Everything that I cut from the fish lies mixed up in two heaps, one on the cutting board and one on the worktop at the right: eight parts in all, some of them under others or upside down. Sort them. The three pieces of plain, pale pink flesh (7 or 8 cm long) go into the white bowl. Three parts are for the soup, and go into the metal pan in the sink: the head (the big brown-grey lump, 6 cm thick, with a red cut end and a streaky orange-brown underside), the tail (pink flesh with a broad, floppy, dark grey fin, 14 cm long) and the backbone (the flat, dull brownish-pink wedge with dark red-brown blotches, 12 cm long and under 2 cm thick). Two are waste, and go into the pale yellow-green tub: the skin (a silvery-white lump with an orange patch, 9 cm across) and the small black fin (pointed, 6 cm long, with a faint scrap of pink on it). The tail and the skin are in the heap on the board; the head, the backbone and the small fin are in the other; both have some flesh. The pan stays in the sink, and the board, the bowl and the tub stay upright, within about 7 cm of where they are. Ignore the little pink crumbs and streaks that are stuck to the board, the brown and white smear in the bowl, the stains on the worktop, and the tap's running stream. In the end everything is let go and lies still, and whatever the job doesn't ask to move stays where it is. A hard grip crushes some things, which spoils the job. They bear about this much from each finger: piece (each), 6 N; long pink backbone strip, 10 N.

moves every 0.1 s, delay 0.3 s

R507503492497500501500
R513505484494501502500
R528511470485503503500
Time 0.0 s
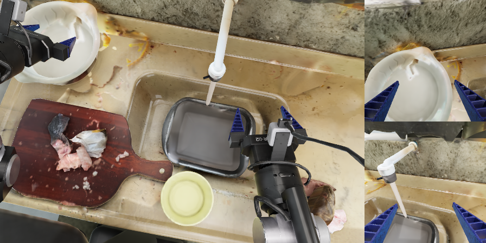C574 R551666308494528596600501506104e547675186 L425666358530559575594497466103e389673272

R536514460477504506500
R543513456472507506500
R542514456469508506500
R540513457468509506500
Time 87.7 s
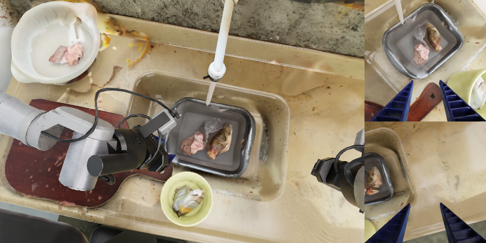C574 R590674268511597523590499457057e568593194 L498691288551584520560483422050e403632293

L543514502
L534518505e531513488
L521518506
L513516503
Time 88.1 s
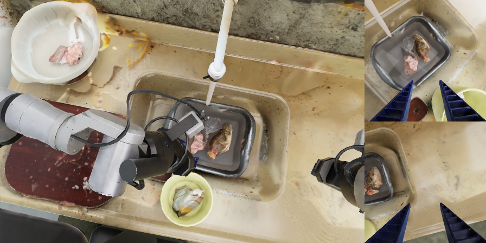C574 R590674268511597523590499457057e568593194 L514689286551584520559483421050e417631291

L505509503
L502503500
hold
hold
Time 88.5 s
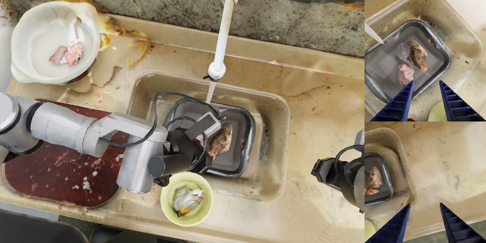C574 R590674268511597523590499457057e568593194 L522696288551584520560483422050e424635288

hold
hold
hold
hold
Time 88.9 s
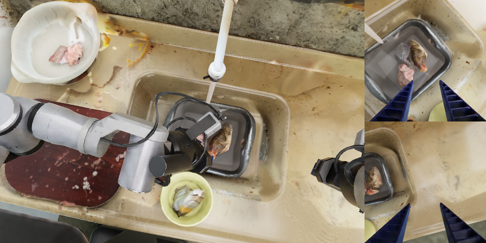C574 R590674268511597523590499457057e568593194 L522696288551584521560483422050e425635288

hold
hold
hold
hold
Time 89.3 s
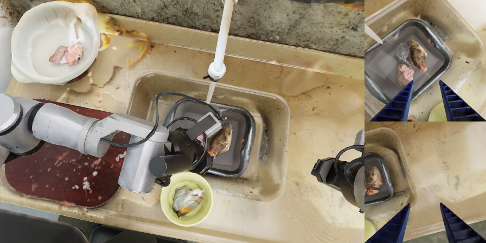C574 R590674268511597523590499457057e568593194 L523696288551584520559483421050e425635288

hold
hold
hold
hold
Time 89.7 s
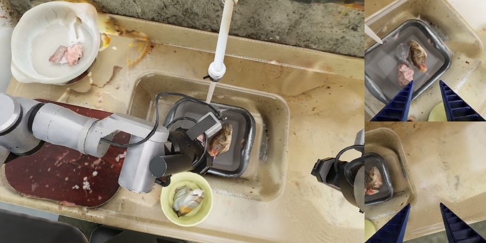C574 R590674268511597523590499457057e568593194 L523696288551584520559483421050e425635287

done
